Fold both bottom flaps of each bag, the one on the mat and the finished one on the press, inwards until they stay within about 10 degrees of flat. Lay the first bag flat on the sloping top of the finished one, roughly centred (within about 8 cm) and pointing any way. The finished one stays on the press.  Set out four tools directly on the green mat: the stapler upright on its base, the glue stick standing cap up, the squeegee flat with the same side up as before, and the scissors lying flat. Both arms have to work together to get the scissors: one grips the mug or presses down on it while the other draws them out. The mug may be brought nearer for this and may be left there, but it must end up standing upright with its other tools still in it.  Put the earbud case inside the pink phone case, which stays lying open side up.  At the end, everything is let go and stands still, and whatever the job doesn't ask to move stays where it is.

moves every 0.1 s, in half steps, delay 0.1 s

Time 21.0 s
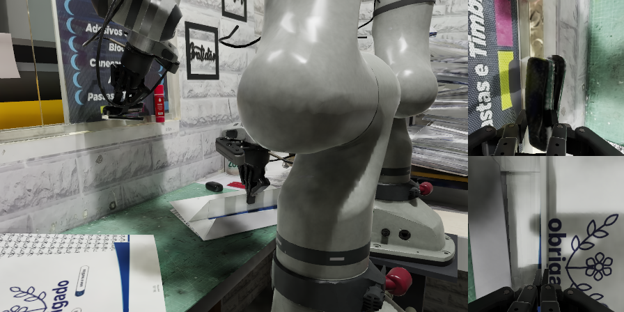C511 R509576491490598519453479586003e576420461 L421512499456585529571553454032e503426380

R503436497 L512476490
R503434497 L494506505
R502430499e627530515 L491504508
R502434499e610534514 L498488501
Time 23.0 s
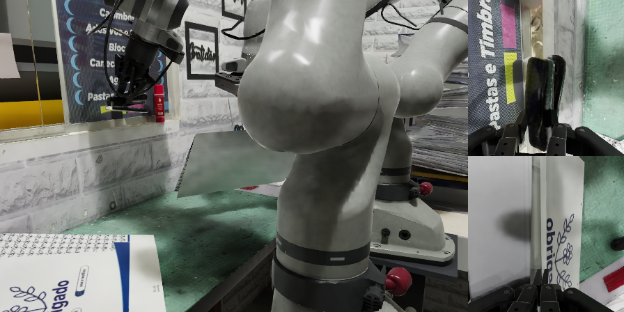C511 R509536491490598518453479586003e629435465 L424507498456585529571553454032e507424378

hold
hold
R503486513504510502497 L501528489
R505474527510518502497 L504556478
R507466536513522502497 L505576472
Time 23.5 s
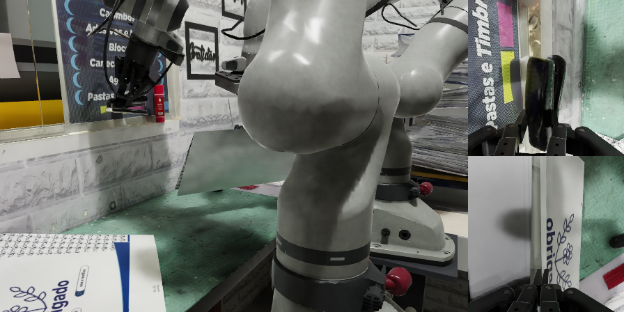C511 R509534492491597520457478588003e629435464 L424510496456585528571552454032e507424378

R506478522510514502497 L501546483
R506480522510514502497 L498540486
R508476528510520502497 L501550483502498499490
R510468536513524502497 L504574478
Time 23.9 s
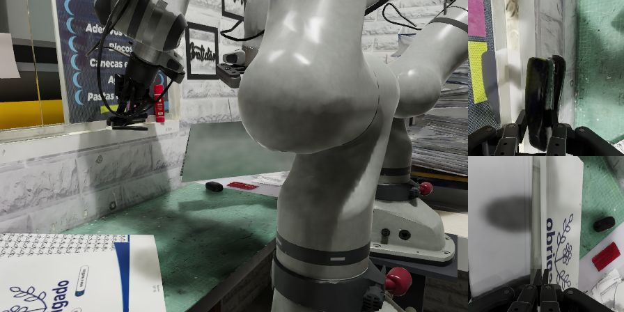C511 R511529498492596528469471590003e630435460 L424522492456585528572552454032e505425378

R505478524508514501497 L501550489
R506480522508514501497 L498540494
R505478527510520502497 L500550494502498499490
R507466536514524501497 L501576492503498495490
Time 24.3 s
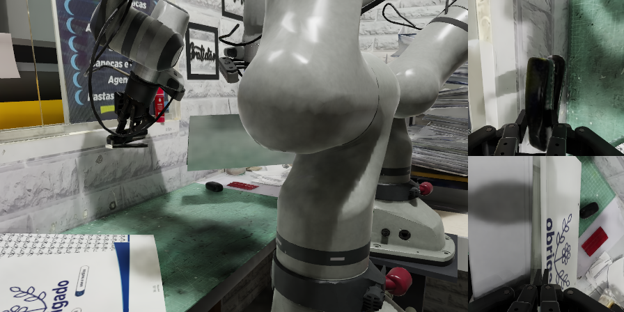C511 R512525503495594535481465592003e629434457 L425533490456585528573552455032e502426380

R504480523508514501497e495496497 L498552494
R507482523508514501497e496498498 L493542498503500497490
R511478531510520502497 L498550501502498496490
R514470538513524502497 L498576504502498493490
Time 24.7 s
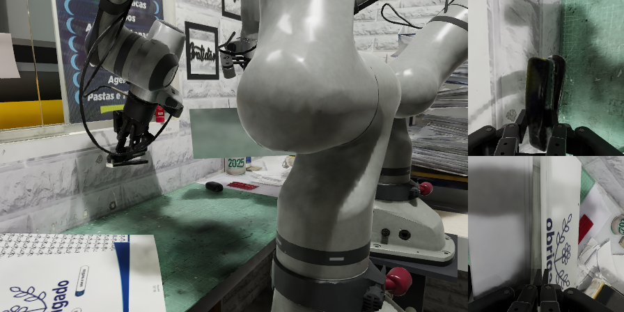C511 R514520508499591541493459591003e628433455 L424545488459586529575550456032e497429384

R508480525508514501497 L495554504
R512486524507514499497 L493540504503498497490
R519484531509520498497 L497548503503496497490
R524476543511524498497 L498576504503498495490
